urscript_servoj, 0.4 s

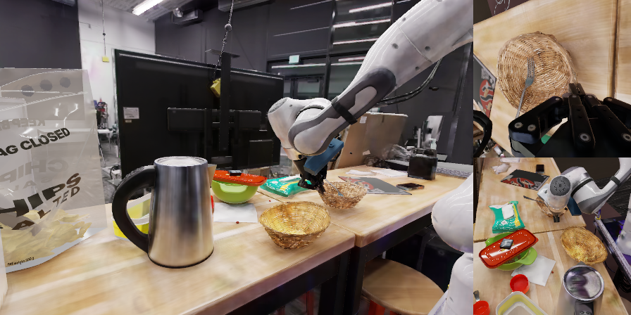R joints -23 -14 27 -138 -32 113 29, 424 -97 85, -12 -59 -80, 14 79 -60, 4. Camera -21 618 323, 78 -60 -17, -61 -79 4
servoj([-0.4088, -0.2428, 0.4789, -2.4091, -0.5557, 1.9729, 0.5027])
rq_move(243)

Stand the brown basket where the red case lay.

servoj([-0.4129, -0.2290, 0.4741, -2.4483, -0.5830, 2.0388, 0.5403])
rq_move(254)
